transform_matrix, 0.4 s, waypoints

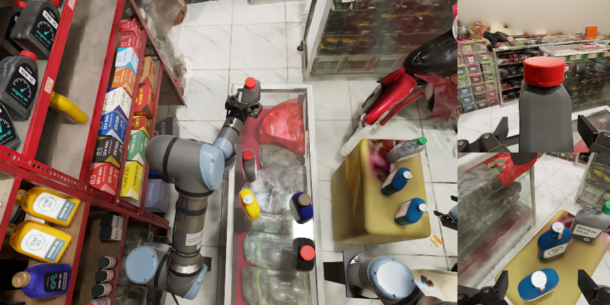R 256 -672 54, 49 41 -77, 64 -77 -1, 88. L 690 54 131, 92 -31 -24, -32 -95 0, 88. Camera 20 2 1246, 34 11 -93, 5 -99 -10
right matrix: 0.595 0.635 0.492 0.256 0.484 -0.772 0.411 -0.672 0.641 -0.006 -0.767 0.054; gripper: 0.088
left matrix: 0.230 -0.324 0.918 0.690 -0.080 -0.946 -0.314 0.054 0.970 -0.001 -0.243 0.131; gripper: 0.088

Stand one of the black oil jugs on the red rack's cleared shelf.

right matrix: 0.595 0.635 0.492 0.256 0.485 -0.772 0.411 -0.672 0.641 -0.006 -0.767 0.053; gripper: 0.087
left matrix: 0.230 -0.331 0.915 0.693 -0.082 -0.944 -0.320 0.052 0.970 -0.001 -0.244 0.129; gripper: 0.047
